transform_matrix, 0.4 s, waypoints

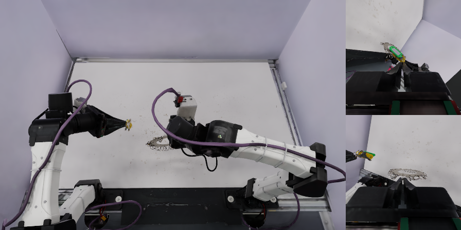R 161 10 262, 65 39 -65, 25 -92 -30, 2. L 192 178 299, 48 -64 -60, 58 -27 77, 3. Camera -172 9 946, 52 0 -86, -1 -100 0
right matrix: 0.715 0.255 0.651 0.161 -0.029 -0.920 0.392 0.010 0.698 -0.299 -0.650 0.262; gripper: 0.002
left matrix: 0.655 0.579 0.485 0.192 0.717 -0.275 -0.641 0.178 -0.238 0.767 -0.595 0.299; gripper: 0.003

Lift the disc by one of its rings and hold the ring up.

right matrix: 0.507 0.432 0.746 0.135 -0.004 -0.864 0.504 -0.013 0.862 -0.259 -0.436 0.287; gripper: 0.000
left matrix: 0.626 0.511 0.588 0.182 0.739 -0.151 -0.656 0.128 -0.247 0.846 -0.473 0.303; gripper: 0.000
